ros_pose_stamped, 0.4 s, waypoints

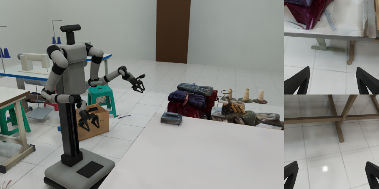R 486 -280 150, 76 -10 -64, 3 -98 18, 89. L 462 345 223, 67 25 -70, 33 -94 -1, 61. Base. Camera 1562 -1340 922, -52 79 -34, 84 55 0
right_pose: {position: {x: 0.4860, y: -0.2797, z: 0.1501}, orientation: {x: 0.905, y: 0.050, z: 0.416, w: 0.078}}
right_gripper: {position: 0.0891}
left_pose: {position: {x: 0.4615, y: 0.3454, z: 0.2227}, orientation: {x: -0.908, y: -0.154, z: -0.384, w: 0.071}}
left_gripper: {position: 0.0612}
base: {forward: 0.0000, left: 0.0000, turn_left: 0.000}

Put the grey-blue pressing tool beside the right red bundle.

right_pose: {position: {x: 0.4861, y: -0.2796, z: 0.1502}, orientation: {x: 0.904, y: 0.051, z: 0.417, w: 0.079}}
left_pose: {position: {x: 0.4615, y: 0.3454, z: 0.2227}, orientation: {x: -0.908, y: -0.153, z: -0.384, w: 0.072}}
base: {forward: 0.0197, left: 0.0004, turn_left: -0.022}
